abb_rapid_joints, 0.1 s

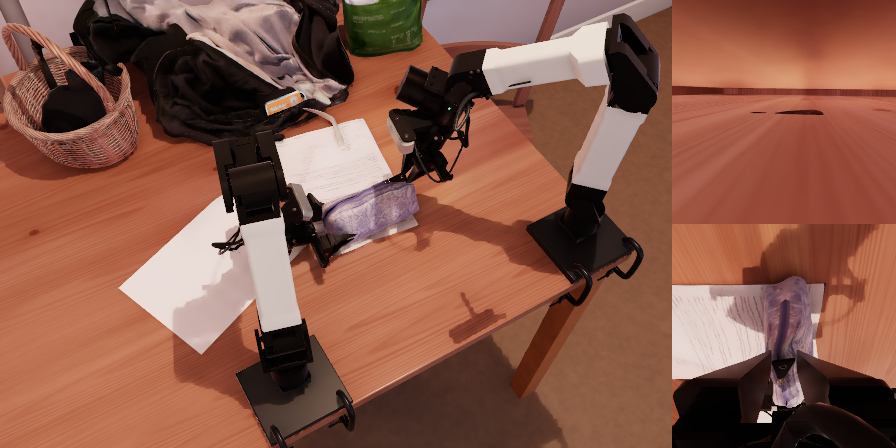R joints 44 90 61 -44 -12 -37, 208 -51 106, 4 36 -93, -99 15 2, 21. L joints -14 114 32 14 73 63, 212 79 28, -14 -95 -26, 99 -15 -1, 55. Camera -439 461 1146, 49 -27 -83, -49 -87 0
T_ROB_R: MoveAbsJ [43.6,89.7,61.1,-44.3,-12.0,-37.4], vmax, fine, tool0;
T_ROB_R: g_MoveTo 21.4;
T_ROB_L: MoveAbsJ [-14.5,113.8,32.4,13.7,73.0,63.5], vmax, fine, tool0;
T_ROB_L: g_MoveTo 55.0;

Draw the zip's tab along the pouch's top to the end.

T_ROB_R: MoveAbsJ [45.3,92.4,64.4,-46.6,-9.9,-35.6], vmax, fine, tool0;
T_ROB_R: g_MoveTo 18.6;
T_ROB_L: MoveAbsJ [-14.5,113.9,33.0,12.9,73.0,63.9], vmax, fine, tool0;
T_ROB_L: g_MoveTo 14.1;
